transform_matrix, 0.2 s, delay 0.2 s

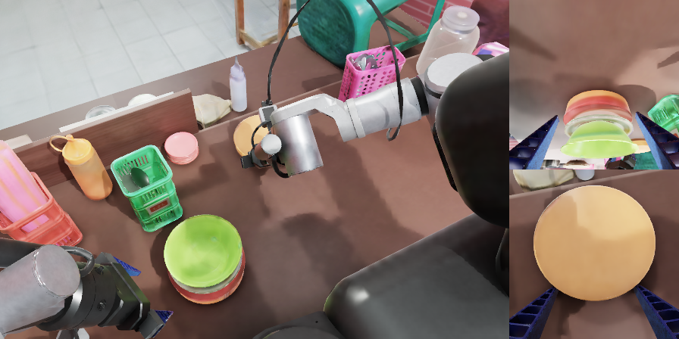R 527 -50 20, 56 -11 -82, -19 -98 0, 100. L 302 315 88, 11 -36 -93, 95 30 0, 100. Camera 25 242 783, 52 -26 -81, -44 -90 0
right matrix: 0.806 -0.192 0.559 0.527 -0.155 -0.981 -0.112 -0.050 0.570 0.004 -0.821 0.020; gripper: 0.100
left matrix: -0.277 0.955 0.110 0.302 0.883 0.298 -0.363 0.315 -0.379 -0.003 -0.925 0.088; gripper: 0.100

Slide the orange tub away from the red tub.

right matrix: 0.795 -0.201 0.572 0.547 -0.163 -0.980 -0.118 -0.056 0.585 0.001 -0.811 0.021; gripper: 0.101
left gripper: 0.101
